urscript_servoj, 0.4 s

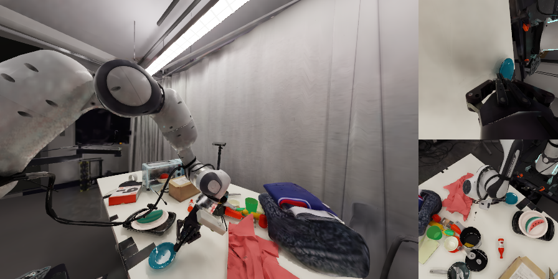R joints -15 37 9 -111 4 108 -76, 428 -8 35, -62 21 -76, -70 28 65, 5. Camera 182 -409 480, 72 69 -3, 69 -72 2
servoj([-0.2580, 0.6467, 0.1605, -1.9331, 0.0612, 1.8911, -1.3301])
rq_move(241)

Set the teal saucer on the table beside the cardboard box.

servoj([-0.2689, 0.6602, 0.1688, -1.8924, 0.0987, 1.8348, -1.3362])
rq_move(255)
